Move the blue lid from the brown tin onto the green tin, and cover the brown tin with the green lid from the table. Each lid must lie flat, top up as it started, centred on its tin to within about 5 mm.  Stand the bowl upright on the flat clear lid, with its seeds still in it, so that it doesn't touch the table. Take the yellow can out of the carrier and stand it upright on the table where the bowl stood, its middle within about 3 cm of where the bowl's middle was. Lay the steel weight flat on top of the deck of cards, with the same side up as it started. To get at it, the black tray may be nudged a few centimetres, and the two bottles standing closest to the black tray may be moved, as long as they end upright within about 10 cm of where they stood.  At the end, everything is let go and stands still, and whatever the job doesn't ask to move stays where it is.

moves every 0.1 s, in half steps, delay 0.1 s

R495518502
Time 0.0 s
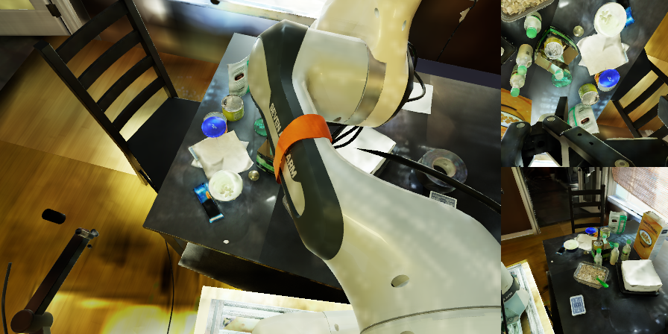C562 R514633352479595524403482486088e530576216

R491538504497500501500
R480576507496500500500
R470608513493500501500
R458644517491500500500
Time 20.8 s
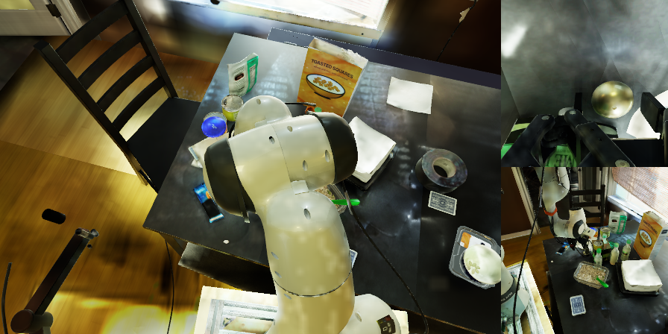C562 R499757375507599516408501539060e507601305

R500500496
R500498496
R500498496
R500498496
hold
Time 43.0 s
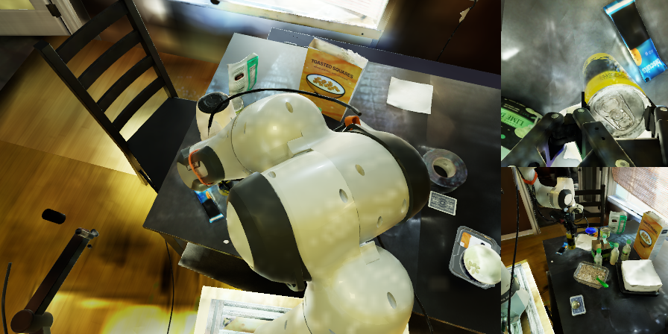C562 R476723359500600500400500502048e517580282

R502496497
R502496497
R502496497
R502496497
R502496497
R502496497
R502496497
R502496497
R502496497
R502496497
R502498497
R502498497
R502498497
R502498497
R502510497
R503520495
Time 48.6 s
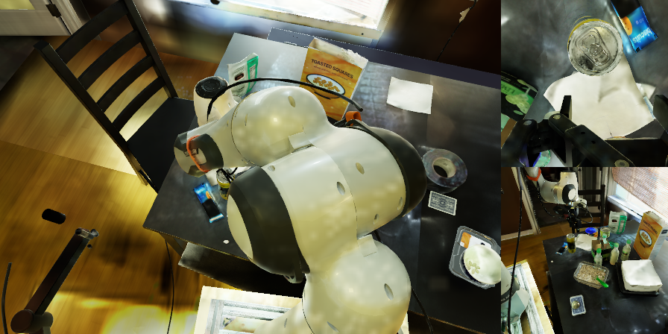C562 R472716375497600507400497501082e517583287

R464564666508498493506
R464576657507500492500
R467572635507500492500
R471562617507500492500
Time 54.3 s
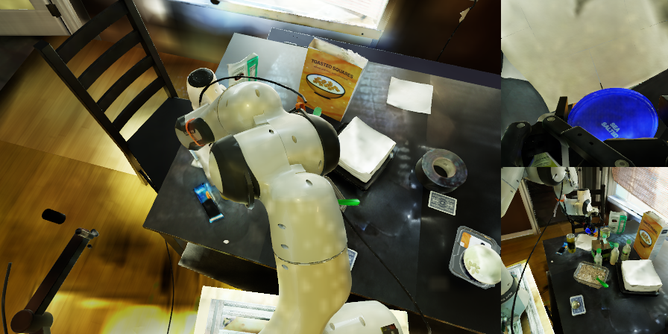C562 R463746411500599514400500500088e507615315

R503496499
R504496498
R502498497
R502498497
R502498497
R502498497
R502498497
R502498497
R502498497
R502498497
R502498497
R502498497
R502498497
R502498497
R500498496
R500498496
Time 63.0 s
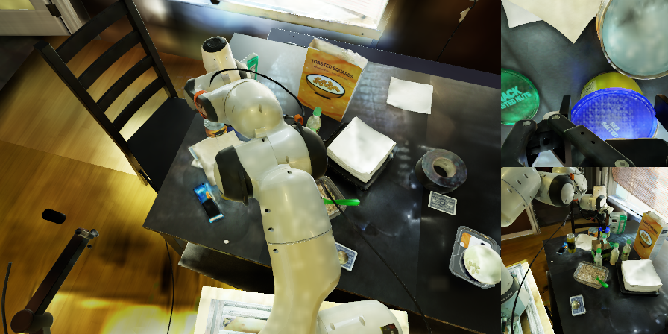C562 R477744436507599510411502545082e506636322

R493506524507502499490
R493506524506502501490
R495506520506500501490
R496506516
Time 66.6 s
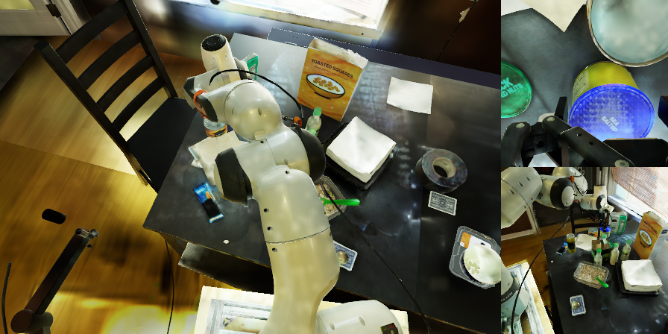C562 R477741440507599513412500548088e506636322

R548434456493564505500
R561456445492578507500
R570488441491588508500
R572512442490592510500
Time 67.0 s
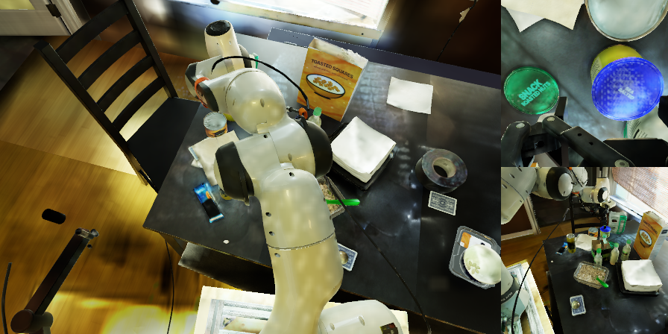C562 R485731436508599508434500575088e508629320

R573530449491594511500
R573538456493592512500
R569544468495586513500
R564546476499580513500
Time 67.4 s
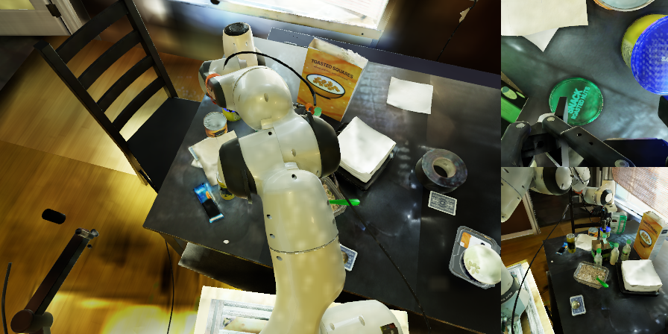C562 R496736431506600500474501596088e510625320

R552544486500568512500
R541544493503558511500
R526538499505542507500
R516534504505532507500
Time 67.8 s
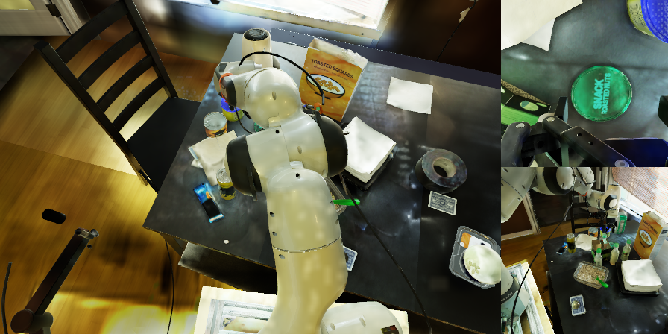C562 R505740428502600497504502600088e513625320

R506528506506520506500
R501522507506512506500
R498520508505508503500
R498518508505506503500
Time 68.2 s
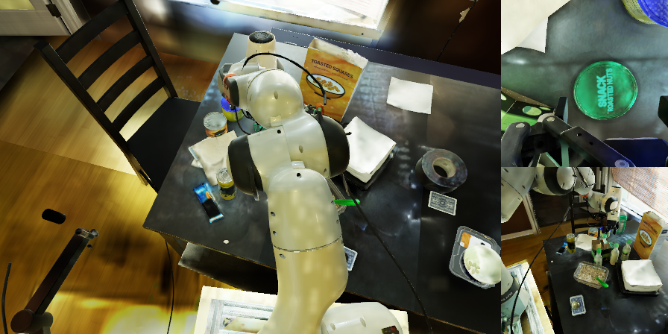C562 R506741428501600498510502599088e513625320

R498518508505504503500
R498518508505504503500
R497516505
R498514503
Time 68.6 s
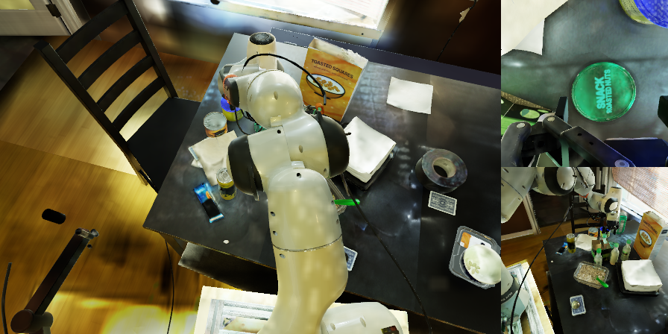C562 R506743429501600499512501599088e513626321

R498508503
hold
hold
R499496502
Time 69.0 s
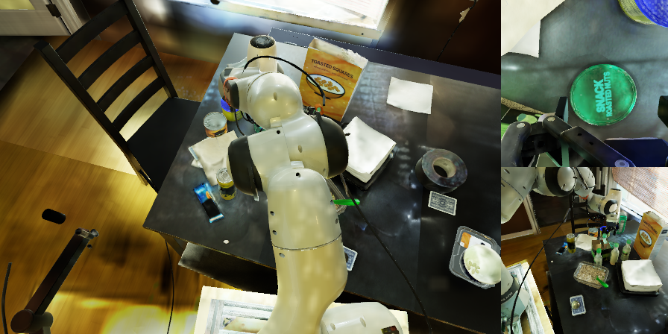C562 R505744429500600500512500599088e513626321

R497496501
R497496501
R497496501
R499496502
R499496502
R500496500
R500496500
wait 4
R499510497
R500522496
R498544495
R501566494
R502580497
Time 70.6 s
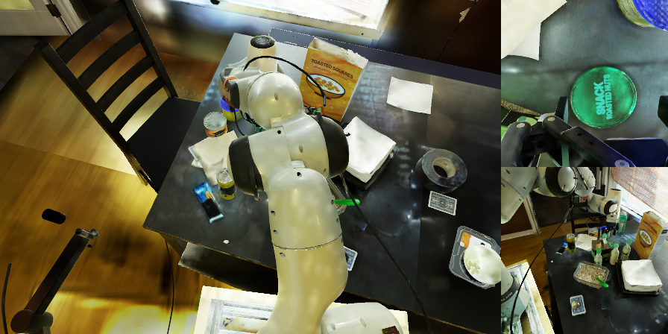C562 R505746428500600499512501599088e513628321

R502586501
R502574505
R500562512
R499542513
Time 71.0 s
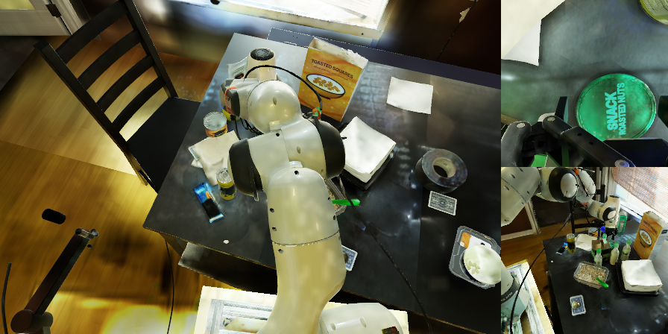C562 R505756426500600498512502599088e513632322

R498530515
R498522515
R499522513
R498520512
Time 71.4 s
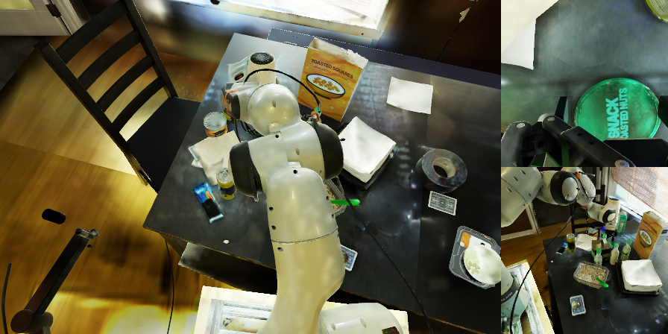C562 R505758427500600499512501599088e513634323

R499520511
R499518511
R499516511
R499516511
R499516511
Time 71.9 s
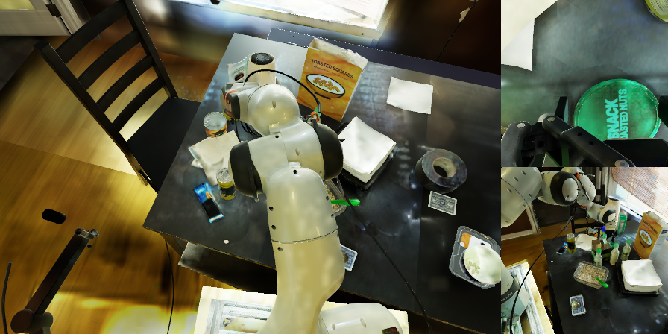C562 R505758427500600499512501599088e513635323

R500516509
R501512507
R500506504
R502504501
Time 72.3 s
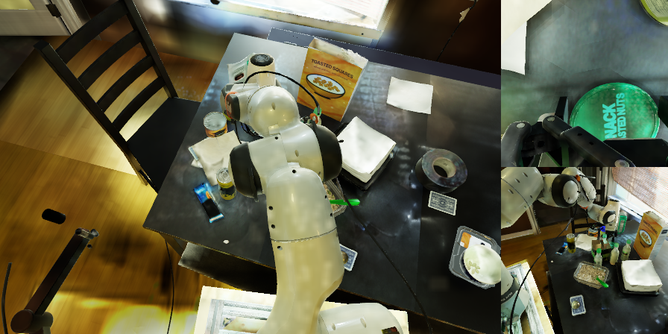C562 R505760428500600500512500599088e513637324

hold
hold
R501496498
R501496498
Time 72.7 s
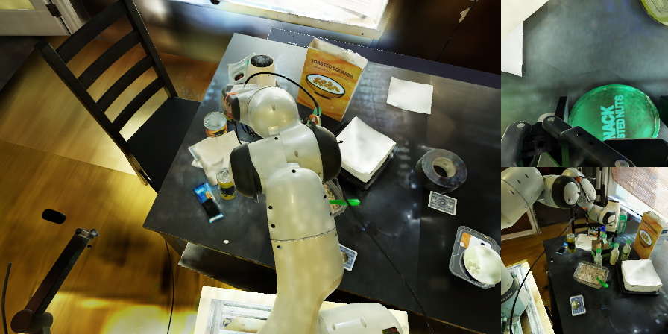C562 R505761429500600500512500599088e513637324

R501496498
R501496498
R501496498
R501496498
R501496498
R501496498
R501496498
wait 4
R499498497500500500488
R499498497500500500488
R499498497500500500490
R498502495498500499493
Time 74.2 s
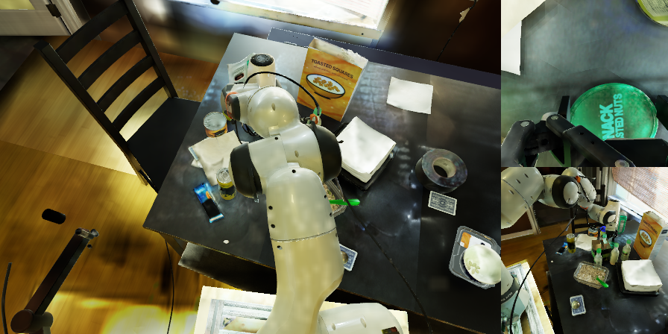C562 R505760429500600500513500599084e513637324

R498502495498498499493
R498502495498500499493
R501502494
R503502495
R503502495
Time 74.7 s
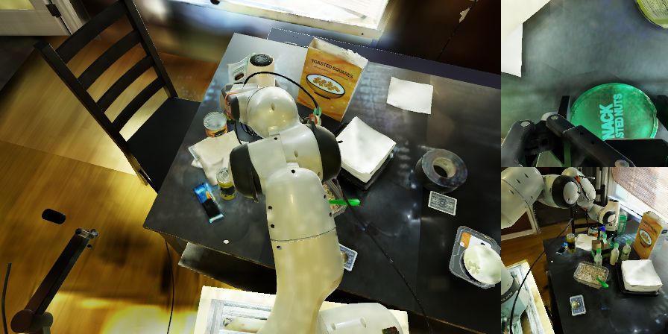C562 R505760429500600500512500599084e513637324

R502500497
R498482496
R495466497499498502490
R486430497
R478400494499494502490
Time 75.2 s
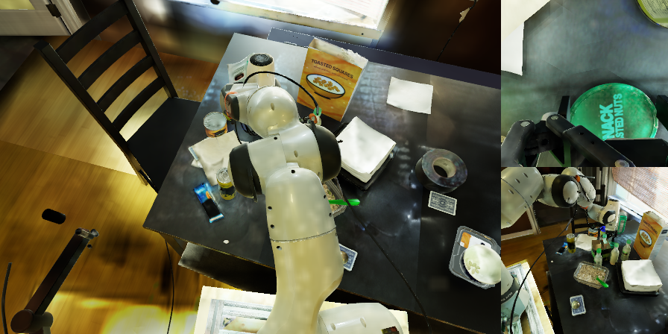C562 R504758429500600500512500599084e513635323

R459366488497490501490
R443346484498486499490
R413362476498480499490
R392386471499474497490
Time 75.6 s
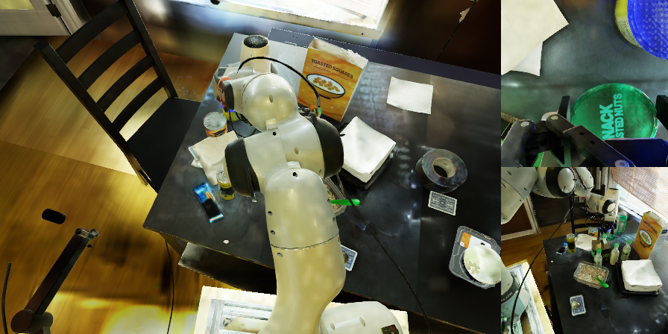C562 R496738430498600500508500600084e510626320

R386426470498472496490
R390460472498472495490
R408484480500476496490
R426494488500478496490
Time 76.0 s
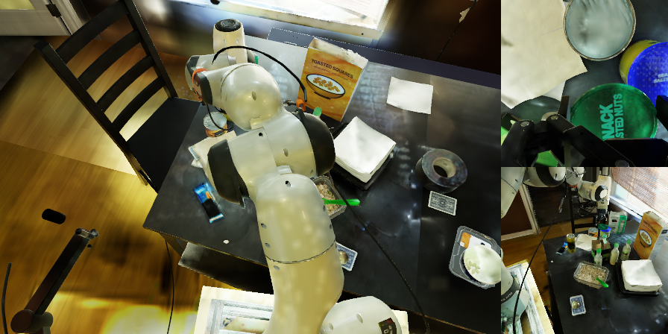C562 R477728425499600500495500600084e504619316

R451498497501484498490
R470496504501486498490
R489496512501490498490
R498496515501494498490
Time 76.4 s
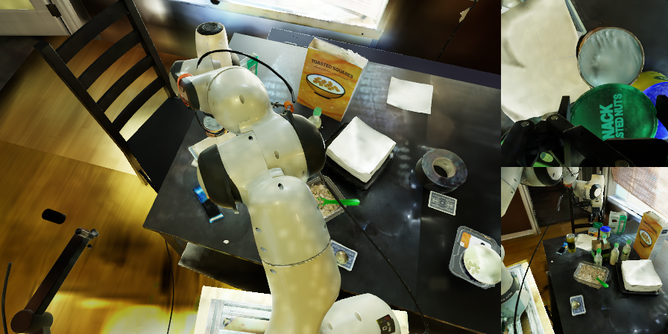C562 R470728422499600499489501599084e501619315

R501496514
R503498515
R503498515
R503498515
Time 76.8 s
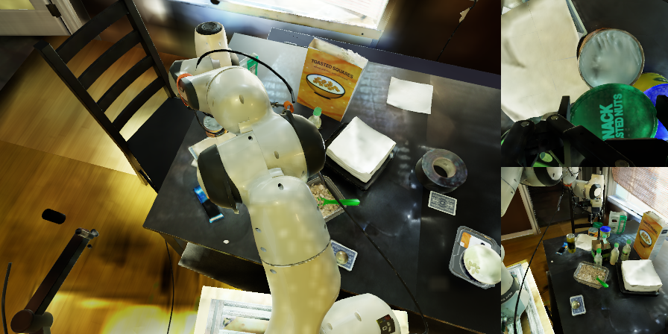C562 R470728422500600499488501599084e501619315

R501498514
R499502513
R499506511
R499508506
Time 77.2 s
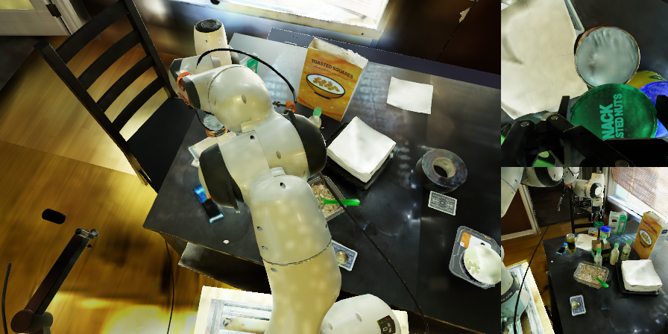C562 R470727424500600500487500599084e502620315

R498506503
hold
hold
hold
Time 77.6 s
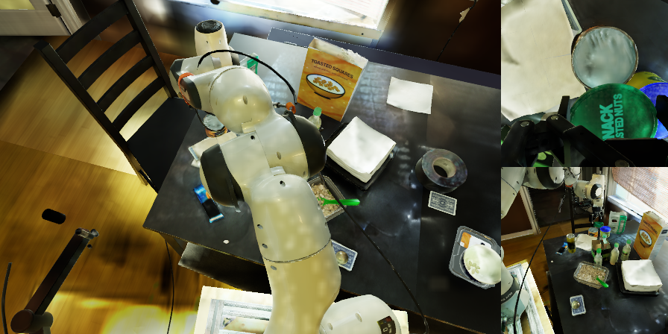C562 R470728425500600500487500599084e502621316

R499496497
hold
R500498496
R500498496
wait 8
R502498497
R504498498
R496498495
R489498496
R473504494
R461510492
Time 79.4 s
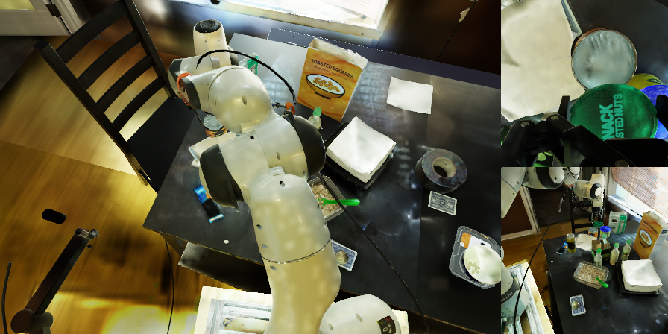C562 R468728424500600500487500599084e501622316

R451528493
R446546494
R452564500
R458576506
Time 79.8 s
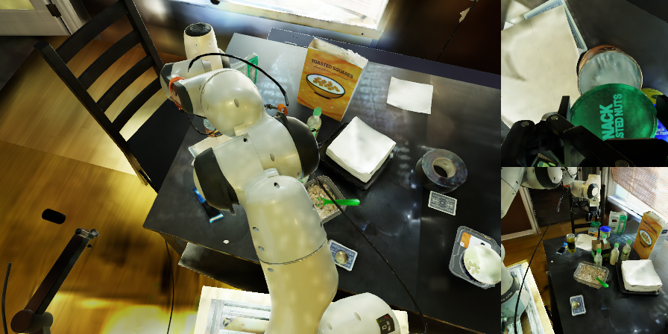C562 R462731420500600498486502599084e499623315

R470576517
R480572528506502501490
R487558532508502502490
R488548533507502504490
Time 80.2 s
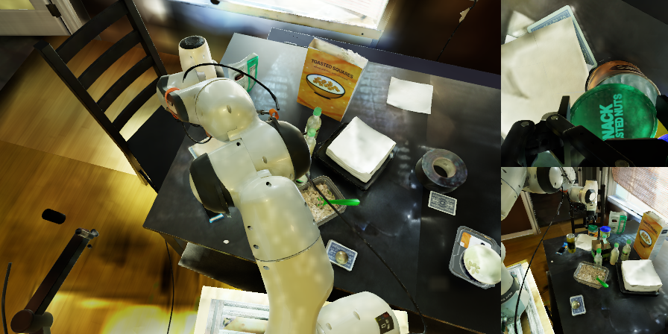C562 R459740419501600497486504599084e497627316

R488534533507502504490
R488524533507502504490
R489518531507502504490
R489514531507502504490
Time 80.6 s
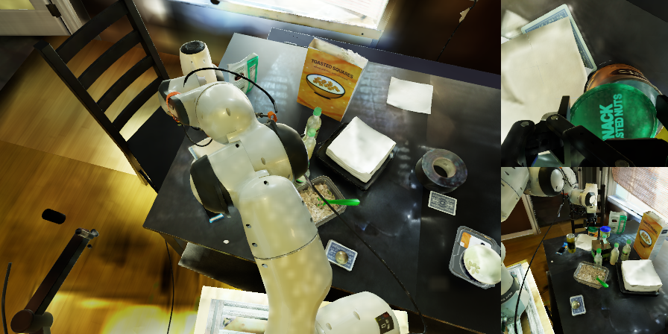C562 R459742419502600497486503599084e496630317

R490514529507502504490
R492514526505502503490
R494510519
R495504513
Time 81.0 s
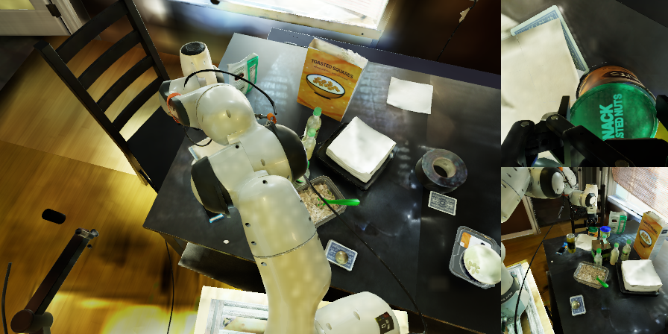C562 R458744422501600499486501599084e496632317

R496498507
R497496501
R499496497
R500496496
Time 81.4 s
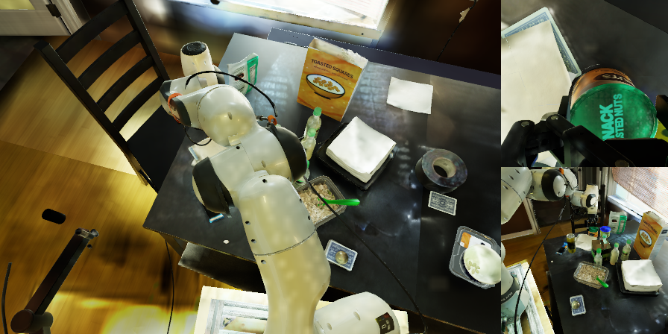C562 R458745423500600500487500599084e497634318

R500498496
R503498495
R503498495
R503498495
R503498495
R503498495
R503498495
R503498495
R503498495
R503498495
R503498495
R503498495
R503498495
R502498497
R502498497
R501496498
R501496498
hold
R501498498500500500514
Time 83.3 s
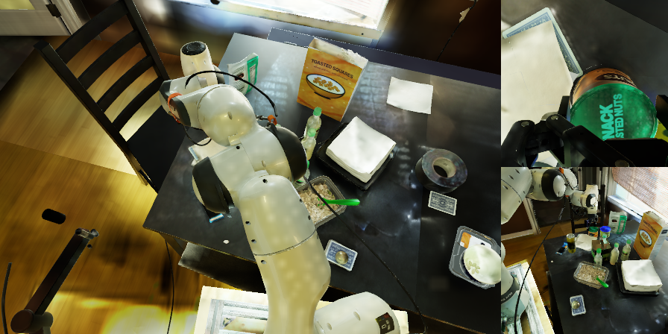C562 R458744423500600499487501599084e497634318

R500500500500500500505
R500502500500500500505
hold
hold
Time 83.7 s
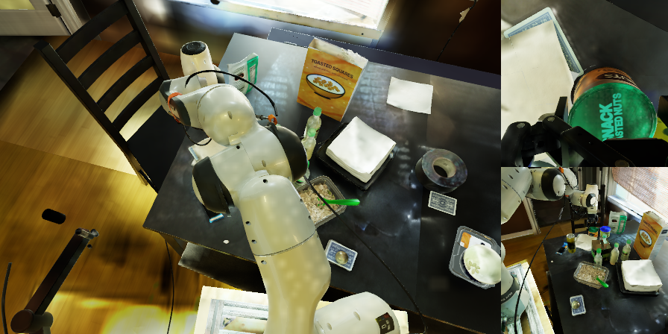C562 R458744423500600499487501599088e497633318

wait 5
R499482502
R499464502
R499430502
R501402498
R502394497
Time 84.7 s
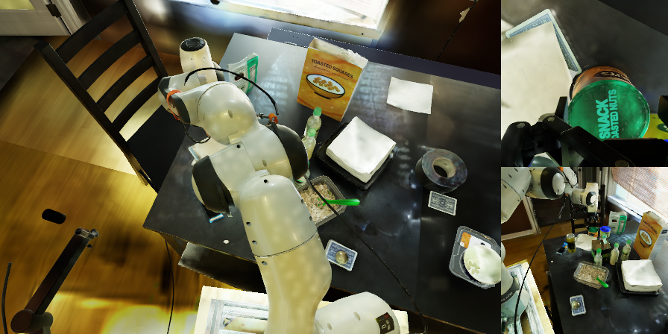C562 R457738424500600500487500599088e497630317

R504400493
R505426491
R506452490
R507478492
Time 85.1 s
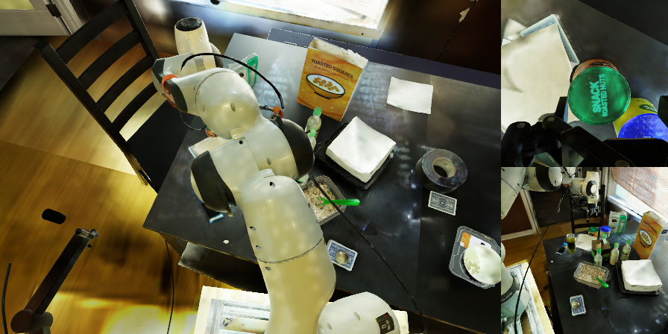C562 R457724424499600500487500599088e498624315

R507494492
R506502494
R505502496
R504500498
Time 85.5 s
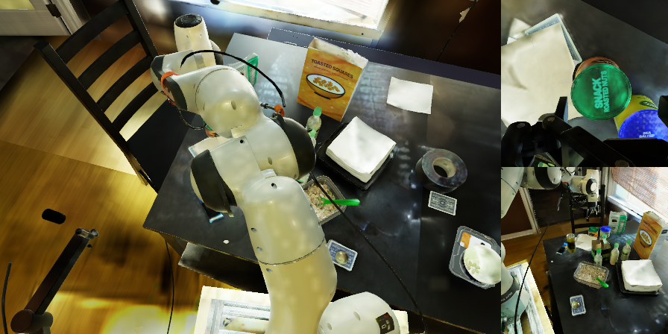C562 R458723423499600499487501599088e498622315

hold
hold
hold
hold
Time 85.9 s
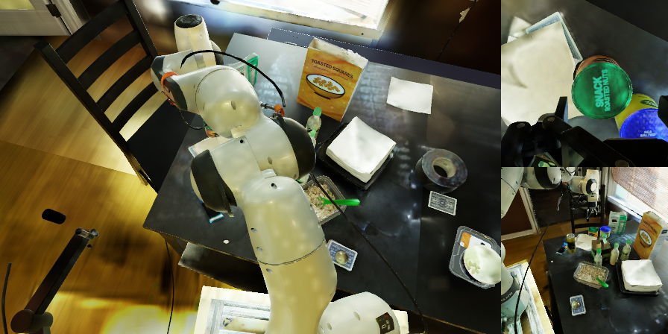C562 R458723423500600499487501599088e498622315

hold
hold
hold
hold
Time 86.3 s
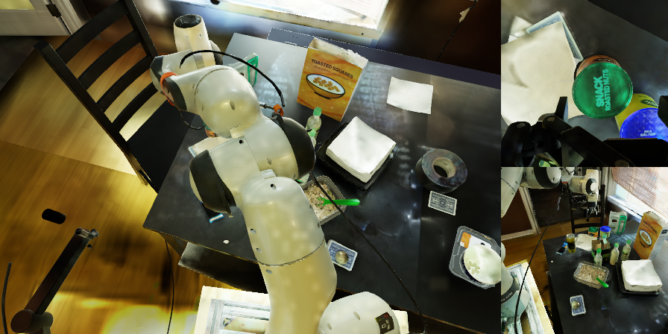C562 R458723423500600499487501599088e498622314

hold
hold
hold
hold
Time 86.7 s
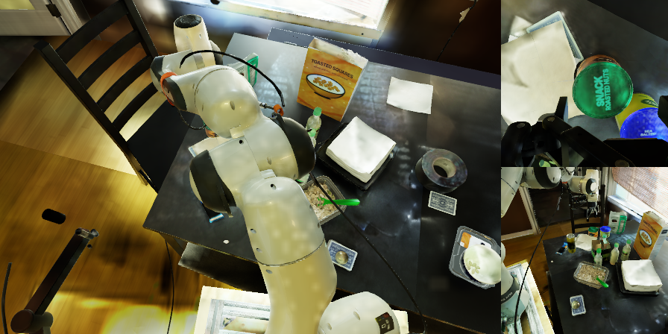C562 R458723423500600499487501599088e498622314

hold
hold
hold
hold
